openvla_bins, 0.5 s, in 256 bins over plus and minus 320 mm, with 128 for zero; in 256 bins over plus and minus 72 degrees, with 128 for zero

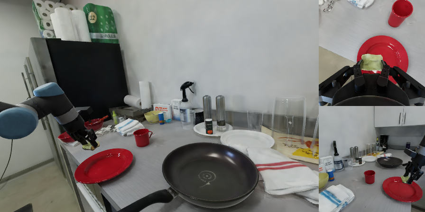R -321 175 650, 26 81 53, 92 -5 -38, 53. Camera 392, -14 -97 -22

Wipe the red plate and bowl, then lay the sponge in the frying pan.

99 110 190 117 59 114 38
